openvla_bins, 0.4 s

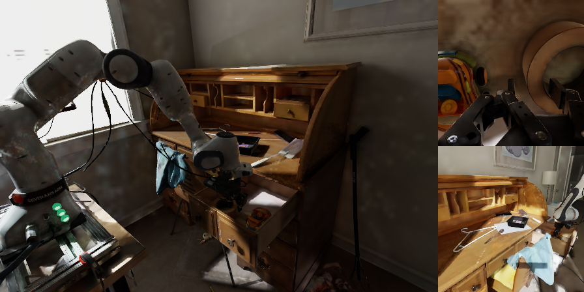R 71 266 932, 14 90 42, -70 -21 68, 45. Camera 666, -7 -92 -38

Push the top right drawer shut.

119 84 93 128 128 129 132
